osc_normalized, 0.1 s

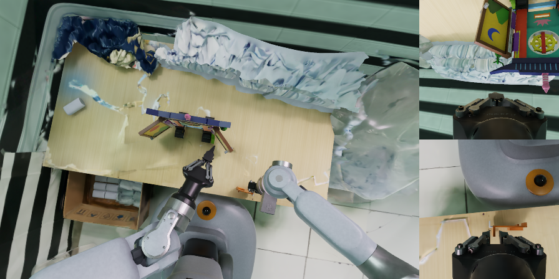R 342 -182 79, -26 3 -96, 11 99 0, 17. L 488 11 351, 83 -30 -48, 28 95 -11, 0. Camera 473 15 987, 6 2 -100, 15 -99 -1

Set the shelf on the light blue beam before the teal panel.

[-0.001, -0.001, -0.005, 0.000, 0.000, 0.000, 0.74, 0.000, 0.000, 0.000, 0.000, 0.000, 0.000, 1.00]
